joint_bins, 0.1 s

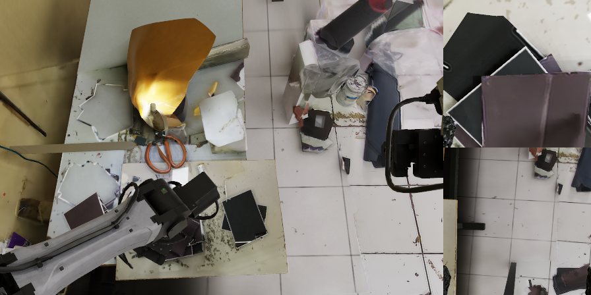R joints -13 77 98 -85 -7 -11, 271 -348 305, 46 3 -89, 1 -100 -2, 94. L joints -52 105 71 -61 -10 -113, 209 90 48, 8 17 -98, 87 -49 -2, 94. Camera 74 -30 799, 40 -2 -92, -4 -100 0

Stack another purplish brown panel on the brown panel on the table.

128 128 128 128 128 128 255 128 129 127 130 127 128 255
